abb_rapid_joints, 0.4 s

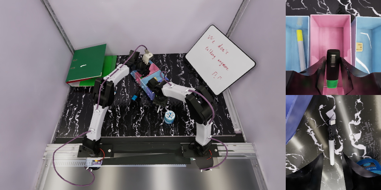R joints 40 109 74 -47 14 59, 283 -89 30, 26 -10 -96, -35 -94 0, 33. L joints -24 141 121 -23 25 19, 542 -8 76, 43 -66 -61, -82 -57 3, 25. Camera -193 -18 955, 52 4 -85, 0 -100 -4
T_ROB_R: MoveAbsJ [39.8,109.1,73.9,-46.9,13.7,59.0], vmax, fine, tool0;
T_ROB_R: g_MoveTo 32.7;
T_ROB_L: MoveAbsJ [-24.5,140.6,120.6,-22.8,25.1,18.8], vmax, fine, tool0;
T_ROB_L: g_MoveTo 25.1;

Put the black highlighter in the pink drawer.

T_ROB_R: MoveAbsJ [39.6,112.2,72.6,-43.8,13.6,59.0], vmax, fine, tool0;
T_ROB_R: g_MoveTo 28.1;
T_ROB_L: MoveAbsJ [-24.5,140.0,117.1,-17.5,25.0,18.8], vmax, fine, tool0;
T_ROB_L: g_MoveTo 0.0;
